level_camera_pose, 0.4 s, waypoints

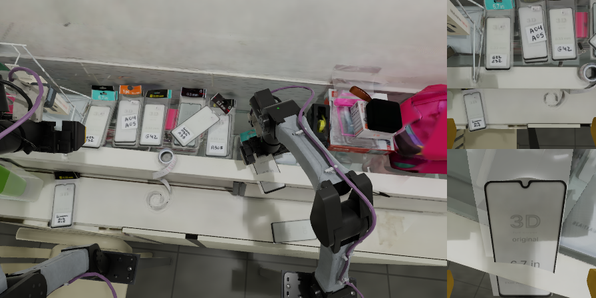R 135 807 292, 0 100 -2, 95 1 32, 93. L -360 571 260, 3 87 49, 100 1 -9, 93. Camera 879, 1 93 36, 100 -1 0
R534702323500600498595501532093 L410643315503587549600501491093

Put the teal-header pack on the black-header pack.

R536715321500600498595501532093
